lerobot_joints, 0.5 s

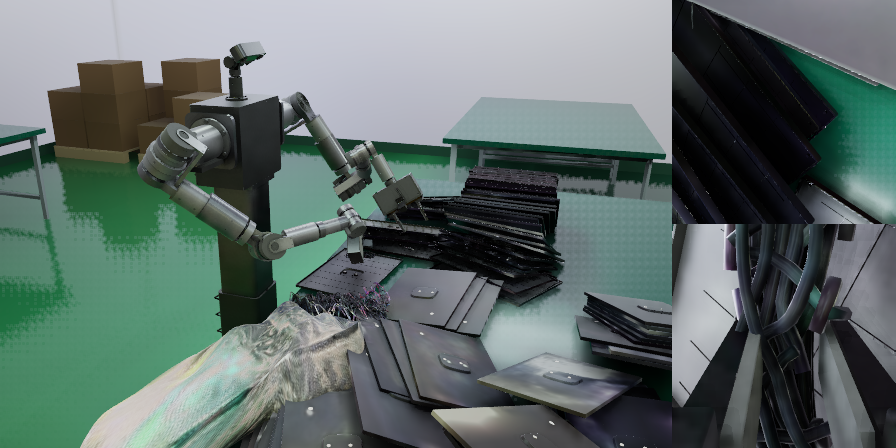R joints 137 -112 -136 -48 50 67 27, 345 233 56, -3 64 -77, 28 -73 -62, 15. L joints -121 -80 151 -117 -4 105 17, 542 223 206, 56 -4 -83, -82 -17 -54, 80. Camera 944 -1677 905, -32 88 -34, 94 34 0
{"right_j1.pos": 137.4, "right_j2.pos": -111.9, "right_j3.pos": -135.7, "right_j4.pos": -47.8, "right_j5.pos": 49.7, "right_j6.pos": 67.3, "right_j7.pos": 26.8, "right_grip.pos": 18, "left_j1.pos": -120.9, "left_j2.pos": -79.8, "left_j3.pos": 151.4, "left_j4.pos": -117.3, "left_j5.pos": -3.6, "left_j6.pos": 105.0, "left_j7.pos": 16.8, "left_grip.pos": 100}

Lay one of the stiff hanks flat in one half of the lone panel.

{"right_j1.pos": 137.5, "right_j2.pos": -113.3, "right_j3.pos": -135.2, "right_j4.pos": -44.0, "right_j5.pos": 51.0, "right_j6.pos": 63.8, "right_j7.pos": 25.2, "right_grip.pos": 10, "left_j1.pos": -120.9, "left_j2.pos": -79.8, "left_j3.pos": 151.4, "left_j4.pos": -117.3, "left_j5.pos": -3.6, "left_j6.pos": 105.0, "left_j7.pos": 16.8, "left_grip.pos": 100}
